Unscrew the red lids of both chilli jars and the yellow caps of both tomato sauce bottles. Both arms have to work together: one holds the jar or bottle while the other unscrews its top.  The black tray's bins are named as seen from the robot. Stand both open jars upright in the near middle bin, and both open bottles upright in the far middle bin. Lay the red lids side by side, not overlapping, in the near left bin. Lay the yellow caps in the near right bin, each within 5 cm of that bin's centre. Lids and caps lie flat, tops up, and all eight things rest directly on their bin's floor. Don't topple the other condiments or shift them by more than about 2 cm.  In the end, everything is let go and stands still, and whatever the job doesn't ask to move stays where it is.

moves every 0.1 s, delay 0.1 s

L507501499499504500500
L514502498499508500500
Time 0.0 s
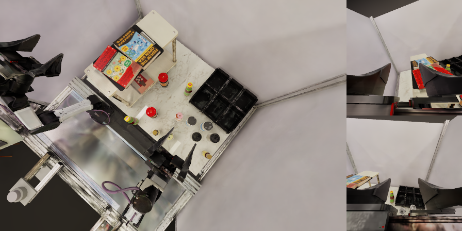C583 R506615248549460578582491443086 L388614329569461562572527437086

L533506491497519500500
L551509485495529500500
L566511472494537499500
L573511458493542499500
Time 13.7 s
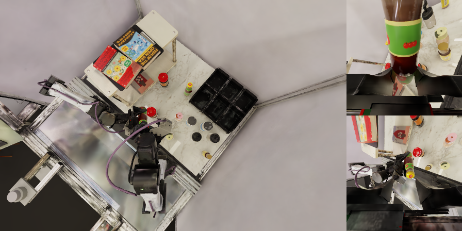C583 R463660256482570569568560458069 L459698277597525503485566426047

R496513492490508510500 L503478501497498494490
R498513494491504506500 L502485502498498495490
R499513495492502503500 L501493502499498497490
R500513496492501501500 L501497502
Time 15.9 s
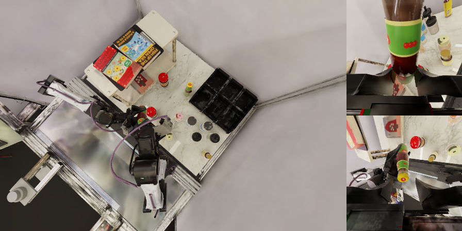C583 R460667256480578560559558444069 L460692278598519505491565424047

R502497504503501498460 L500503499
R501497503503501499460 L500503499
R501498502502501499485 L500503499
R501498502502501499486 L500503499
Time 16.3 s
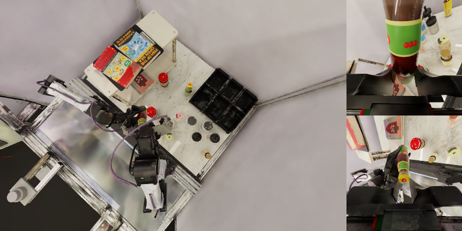C583 R460666257481577561560558445032 L460692278598519505491565424047

R501498502502500499486 L500503499
R501498502502500500486 L500503499
R501498502503496496490 L500503499
R501498502504491493490 L500503500
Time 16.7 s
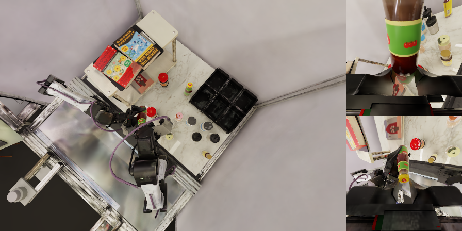C583 R460666257482577561560558445032 L460692278598519505491565424047

R500497502506481484490 L500503500
R500497502508471476490 L500502500
R499496502510464469490 L500502500
R499497502511460467490 L500502500
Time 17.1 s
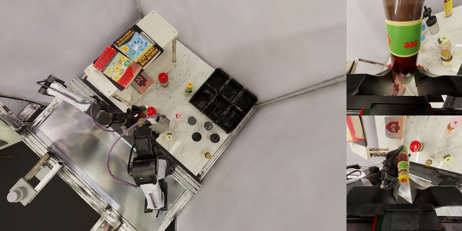C583 R460666257483577562578549461032 L460692278598519505492565424047

R499497502511458466490 L500503499
R499497502510458466490 L500503499
R499497502510458466490 L500502499
R498497501510458466490 L500502500
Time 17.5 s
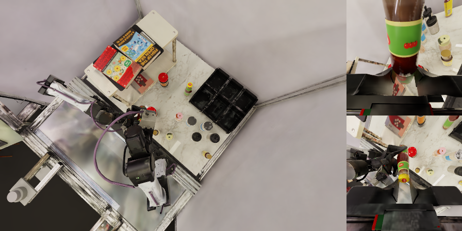C583 R460666257484577562598520499032 L460692278598519505491565424047

R498497501510458467490 L500502500
R498496501510457467490
R498496502510457467490
R497496502510457467490
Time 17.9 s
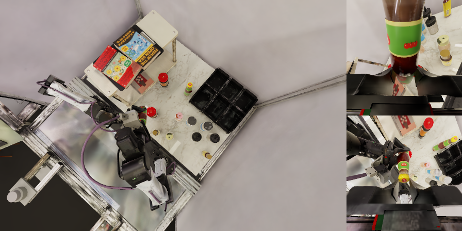C583 R459667256484577562591487539032 L460692277598520504491565424047

R497497502510457466490
R497498502510458467490
R497499502510458467490
R496500503509459468490
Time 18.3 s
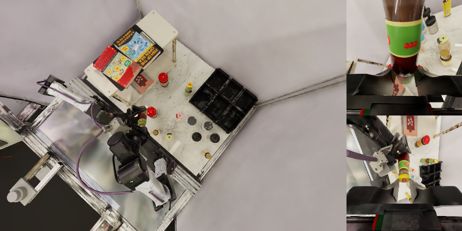C583 R460667255485577562561457567032 L460693277598520504490565424047

R495499504508463471490
R495498505507467475490
R497492500508475483490
R498487495508481489490
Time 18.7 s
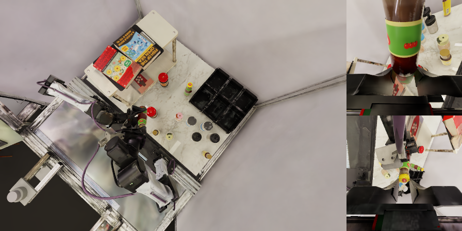C583 R460667254485577562524442578032 L460693277598520504490565424047

R499483492509487496490
R499483491508491500490
R502488493505496500490 L500498500
R502492496502498500490 L500498500
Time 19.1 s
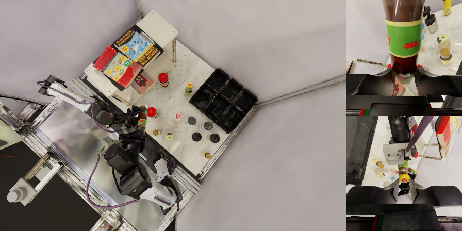C583 R459663252480572567515435574032 L460693277598521504490565425047

R501496498 L500498500
R500498499 L500498500
L500498500
L500498500
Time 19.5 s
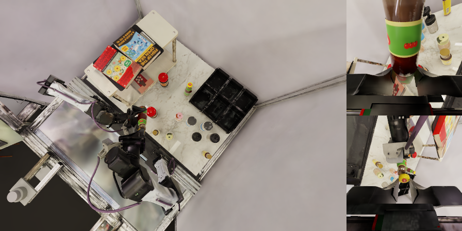C583 R459661252479571568515434573032 L460693277598521504490565425047

L500498500
R501502498 L500498500
R502503497
R502502497
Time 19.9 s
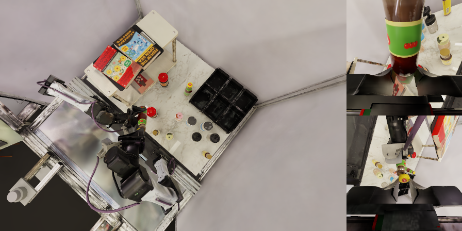C583 R459661252479571567514434574032 L460693277598521504490565425047

R501502498
L500498501
hold
L500498501
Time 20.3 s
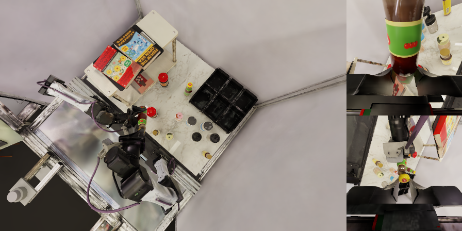C583 R460661252480572567513434574032 L460693277598521505490565425047

R504499501500503503490
R510498503500506505490
R523496507499515511490
R534493511499522516490
R541490513500527521490
R540488515500528523490
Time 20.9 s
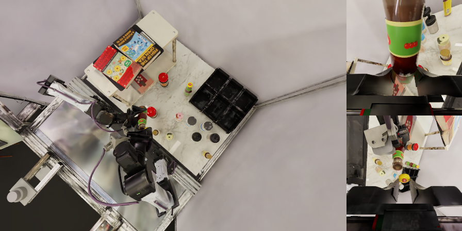C583 R472661254491572569539439569032 L460693277598520505490565425047

R540491518501528525490
R541494521501527526490
R550510522499527525490 L501500494494500498490
R556519523500527524490 L503500489489500497490
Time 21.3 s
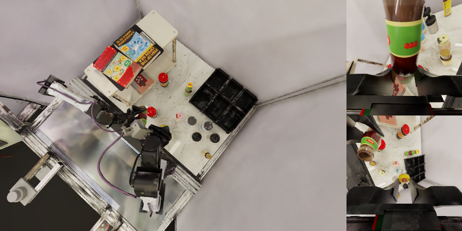C583 R491659258503570571573450546032 L460693277598520505490565424047

R558530522502524521490 L507501476478500494490
R559536522504521517490 L511503466469500491490
R561539524506520514490 L515506456462500490490
R565538526507520511490 L516508452458501489490
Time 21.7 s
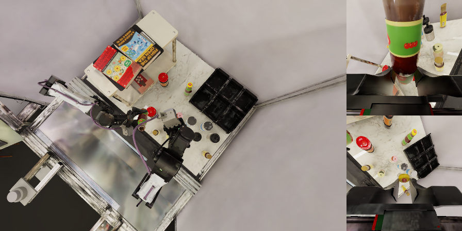C583 R512672260511575566592467523032 L462692271599513502496548412047

R568538527507520509490 L515505456459500489490
R572540528507521508490 L513500461460500488490
R574541526506522508490 L509496470467500490490
R576542524506523508490 L507494477474500492490
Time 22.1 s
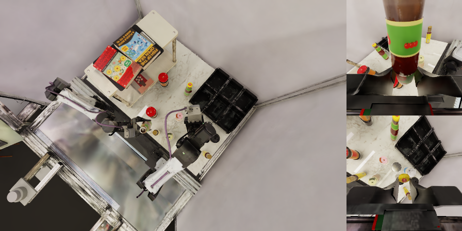C583 R532686265518576563597476501032 L466695259600505500499516401047

R577541523506524507490 L504495485483500495490
R577543520505525507490 L502497490489501497490
R578545518504526507490 L501501491494502499490
R578545516503527506490 L501502492496502500490
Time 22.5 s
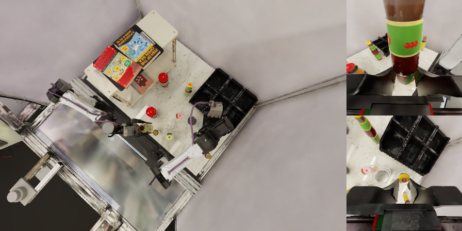C583 R554701271525577559597485479032 L467693258600500501501503400047

R580542515503528506490 L501504492498502500490
R582536515503528504490 L501505492498502501490
R580532514504528503490 L501505492
R576533511503527503490 L500504494
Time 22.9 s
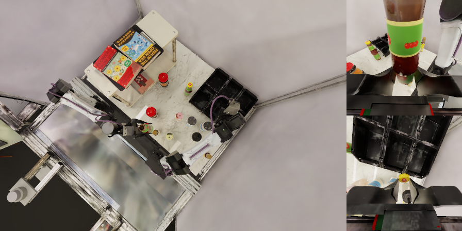C583 R577717275531581550589493456032 L467694257600500501501501400047

R563529508502524503490 L500502497
R553524506502521503490
R537514502502516502490
R524508499501513502490
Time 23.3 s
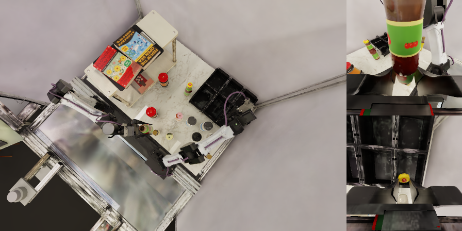C583 R595727280538581545580496440032 L467694256600500501501501400047

R512503495501509502490
R506501495500506502490
R503501494500504502490
R504501494500504501490
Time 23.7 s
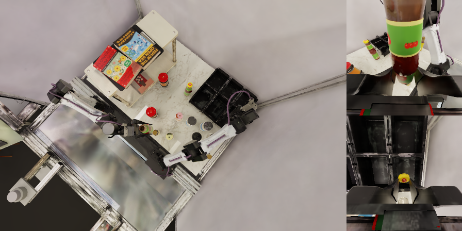C583 R597727280539581543577497436032 L467694256600500501501501400047

R504502495500504501490
R504502495500503501490
R503502495
R502502497
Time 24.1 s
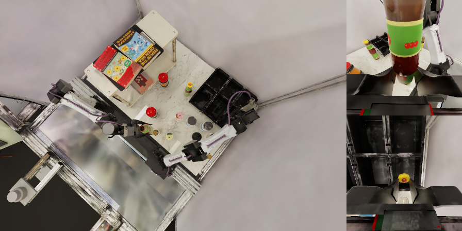C583 R598727279539581542576497435032 L467694256600500500500501400047

hold
hold
hold
hold
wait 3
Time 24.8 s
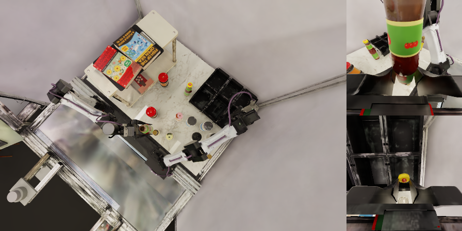C583 R598728278540582542575498434032 L467694256600501500500501400047

R501508501499500501490
R502516501
R503532502496500503490
R505544503495500504490
R505548503494500504490
R505545503495500503490
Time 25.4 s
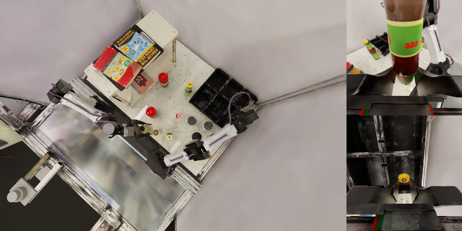C583 R599739278536585538574499433032 L467694256600501500500501400047

R505533504496500501490
R506524505
R505519505498499499490
R504518506
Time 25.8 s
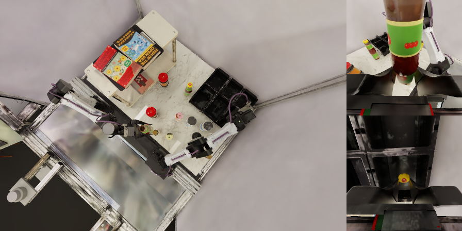C583 R600747277534587535574498433032 L467694256600501500500501400047

R501513505
R501506506
R501499506
R501498506
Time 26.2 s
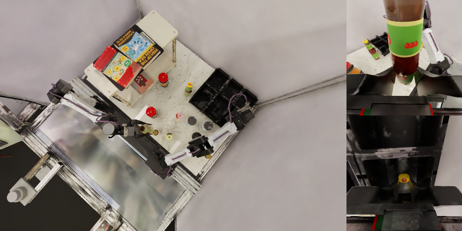C583 R600752277533588533574498432032 L467694256600501500500501400047

R500498506
R500498506
R500499505
R499499504
